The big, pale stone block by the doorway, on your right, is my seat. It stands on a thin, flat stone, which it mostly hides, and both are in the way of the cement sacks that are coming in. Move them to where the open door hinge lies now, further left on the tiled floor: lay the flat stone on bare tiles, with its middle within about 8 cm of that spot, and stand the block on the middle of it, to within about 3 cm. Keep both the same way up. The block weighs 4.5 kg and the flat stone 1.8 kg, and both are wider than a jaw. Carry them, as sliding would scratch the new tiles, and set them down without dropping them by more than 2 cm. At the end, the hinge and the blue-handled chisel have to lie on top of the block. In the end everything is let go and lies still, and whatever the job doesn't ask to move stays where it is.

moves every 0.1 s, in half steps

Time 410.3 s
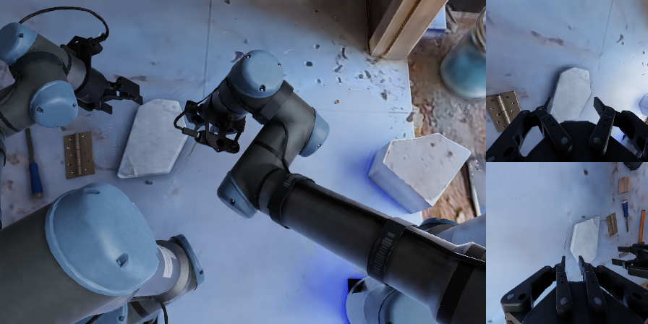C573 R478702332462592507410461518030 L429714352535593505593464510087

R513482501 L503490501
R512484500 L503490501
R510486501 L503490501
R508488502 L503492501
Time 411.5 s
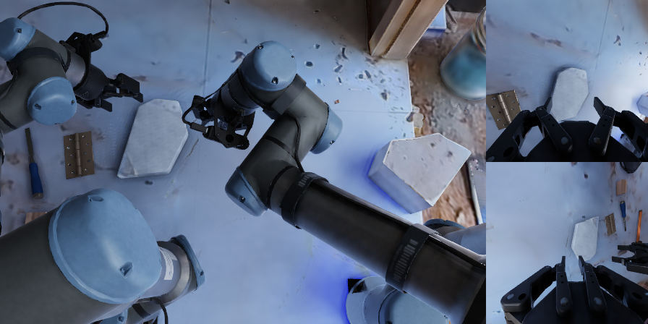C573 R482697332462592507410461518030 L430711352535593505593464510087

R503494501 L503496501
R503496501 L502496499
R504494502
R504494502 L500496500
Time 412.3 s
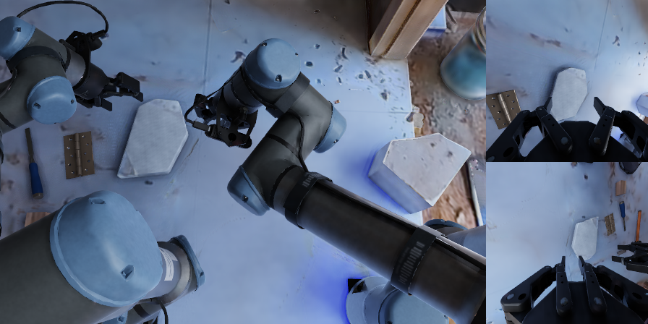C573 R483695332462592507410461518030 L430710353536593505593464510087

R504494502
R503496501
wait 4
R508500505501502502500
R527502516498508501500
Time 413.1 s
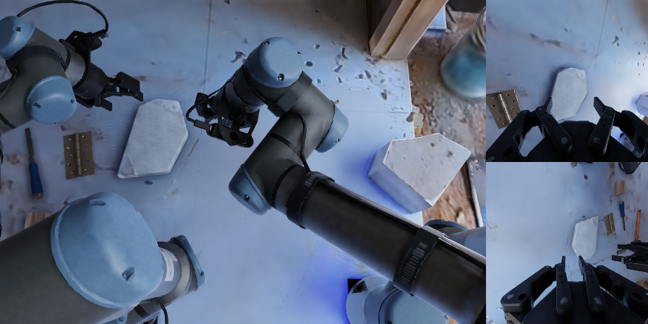C573 R485694333461592507410461519030 L430710352536593505593464510087

R560504530496518500500
R594506546490526499500
R627510554488536500500
R657512558484544501500
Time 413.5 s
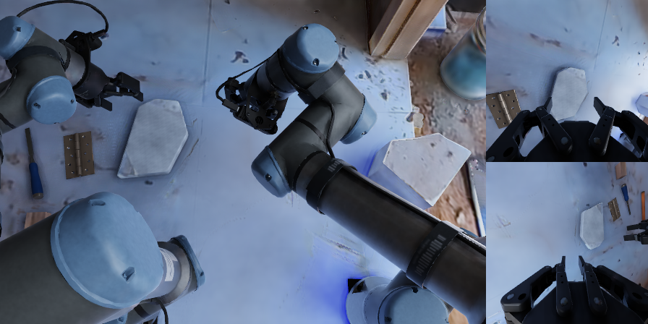C573 R502696341463592508415462536030 L430710352536593505593464510087

R684514553482552502500
R703512545481556503500
R719514530479562504500
R730514514478566507500
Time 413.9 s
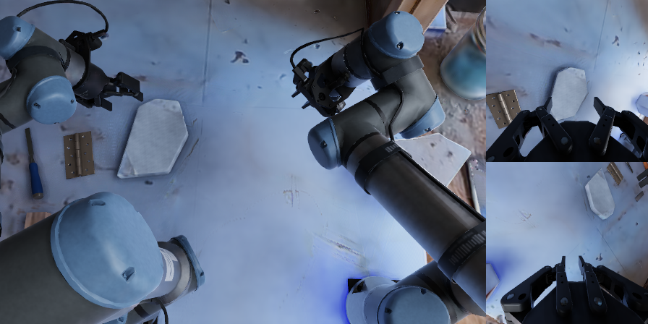C573 R539698349464593510435467568030 L430710352536593505593464510087

R736516493478570507500
R736516471478572510500
R727516449479574511500
R716516430479574516500
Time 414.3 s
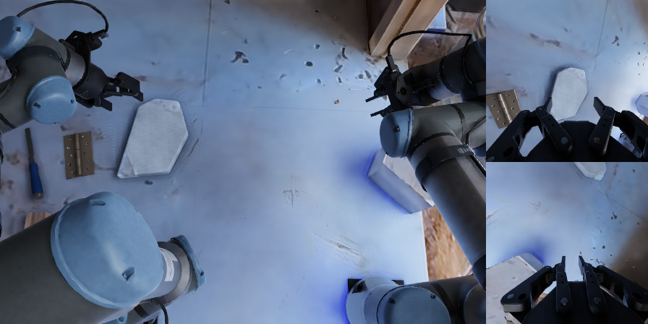C573 R581701343464592514474475593030 L430710352536593505593464510087

R700514412481574515500
R681512400482572516500
R661512392482570516500
R640512388486568519500
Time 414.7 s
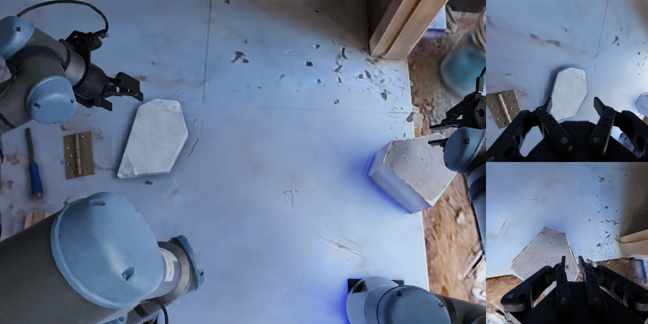C573 R613703325462590521520486597030 L430710352536593505593464510087

R618512388488564518500
R594510392489558516500
R576508401491550515500
R559506414494544513500
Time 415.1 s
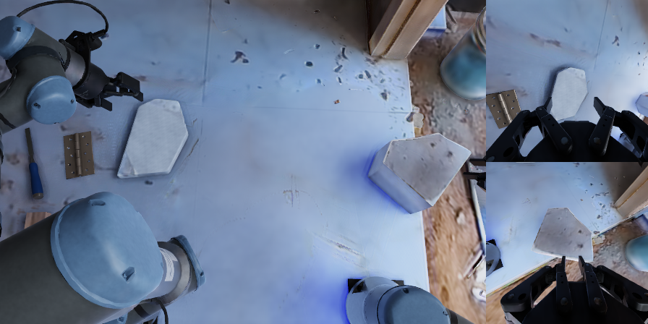C573 R629704308462588528550495586030 L430710352536593505593464510087

R544506431495536510500
R529504448495526508500
R515504469497516507500
R506502484499506503500
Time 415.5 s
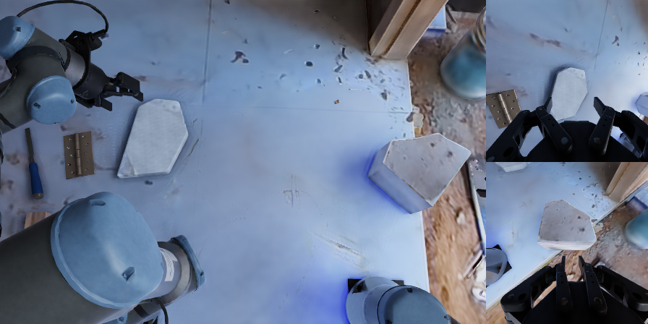C573 R635705298462587533566500575030 L430710352536593505593464510087

R501502494
hold
hold
hold
L510502508503506501500
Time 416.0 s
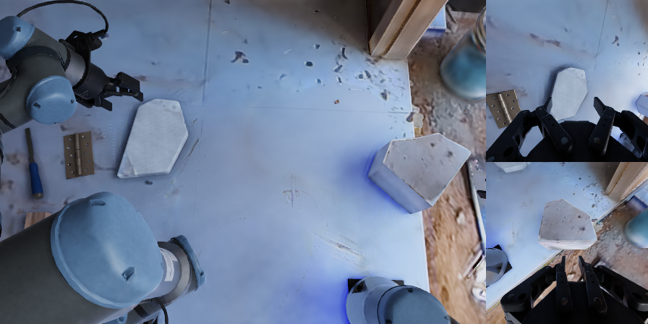C573 R635705298462587533566500575030 L430710352536593505593464510087

L541506523507520500500
L587512546515540497500
L638520563523562495500
L690528570529580493500
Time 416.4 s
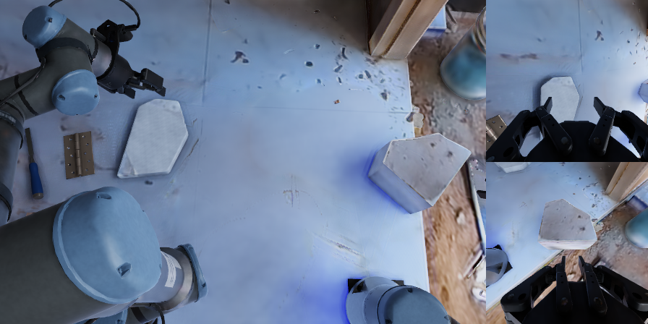C573 R635705298462587533566500575030 L448712361538592504591463481087

L738538563534594490500
L780544543536606486500
L812552511540612481500
L708534497526574488500
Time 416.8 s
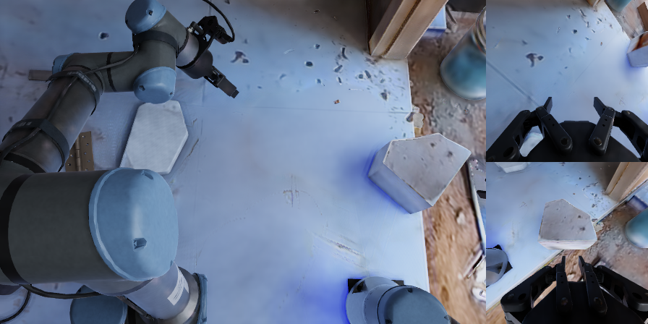C573 R635705298462587533566500575030 L491718368546589498562467429087

L718540469526574485500
L740542440530582483500
L718540440525572484500
L700540419524568485500
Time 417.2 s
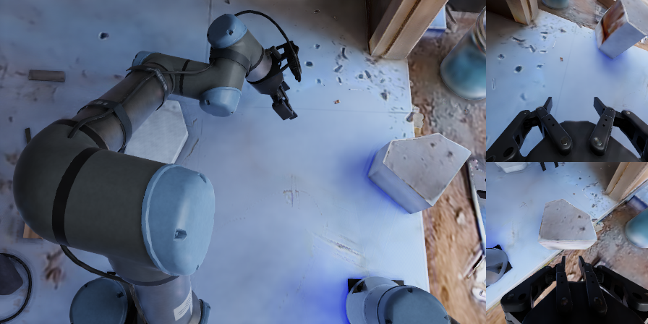C573 R635705298462587533566500575030 L533726359552585489516478404087

L702542396524570482500
L683540404521562484500
L652536400516552485500
L635534399515550483500
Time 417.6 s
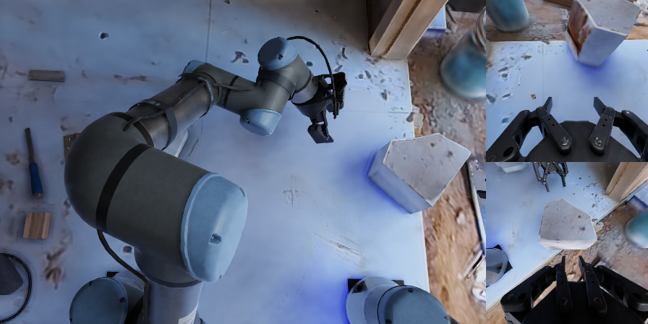C573 R635705298462587533566500575030 L565732341554581479477491403087

L655538374519558481500
L592524417511536488500
L539512461504514495500
L509506492
